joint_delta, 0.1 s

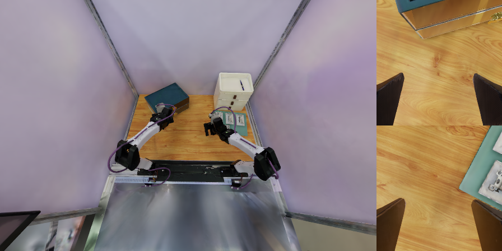R joints 31 73 43 -11 8 7, 303 -143 110, 70 27 -66, 36 -93 0, 85. L joints -25 81 60 -30 -33 -33, 351 230 155, 71 28 -65, 35 -94 -1, 85. Camera -158 25 954, 50 1 -86, 2 -100 0

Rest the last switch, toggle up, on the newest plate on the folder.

R556464483481508506501 L500500500500500500499
